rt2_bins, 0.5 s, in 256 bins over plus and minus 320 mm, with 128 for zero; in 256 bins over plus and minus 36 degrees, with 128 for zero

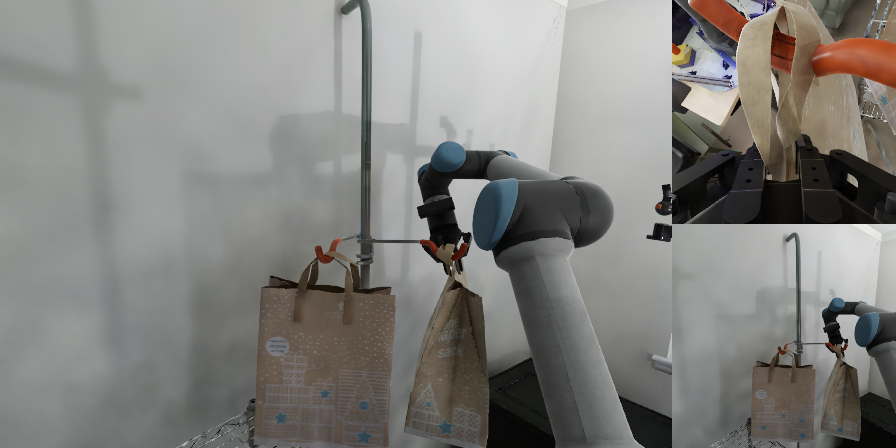R 532 -278 318, -51 34 -79, 83 45 -34, 16. Camera 44 609 596, 71 -68 -17, -69 -72 1

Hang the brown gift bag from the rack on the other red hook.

0 128 128 127 128 129 129 254
